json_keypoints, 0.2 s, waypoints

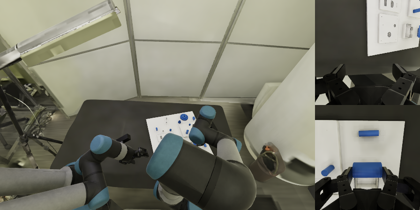R 378 -324 89, 0 0 -100, -97 -23 0, 54. L 232 20 150, 12 -52 -85, 17 -83 53, 85. Camera -89 -55 959, 66 -2 -75, -1 -100 2
{"right": {"points": [378.2, -323.2, 209.2, 414.0, -315.1, 89.1, 342.1, -331.9, 89.3]}, "left": {"points": [217.8, 82.4, 251.9, 240.8, -23.3, 178.2, 222.5, 63.6, 122.4]}}

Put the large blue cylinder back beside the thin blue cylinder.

{"right": {"points": [383.3, -357.6, 168.5, 399.4, -353.7, 48.4, 366.6, -362.0, 48.5]}, "left": {"points": [217.3, 82.9, 251.7, 241.6, -22.5, 177.7, 221.6, 64.3, 122.1]}}
